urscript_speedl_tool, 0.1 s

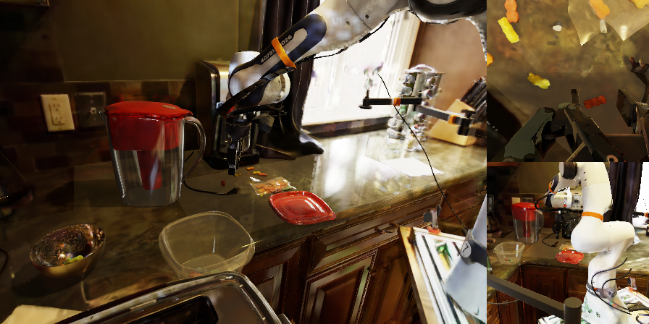R -17 353 800, -7 100 -2, -17 -3 -98, 46. Camera 409, 1 38 92, 100 -4 0

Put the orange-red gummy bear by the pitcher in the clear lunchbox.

speedl(in_tool([-0.034, 0.008, 0.001, -0.02, -0.09, -0.57]), a=5)
rq_move(121)
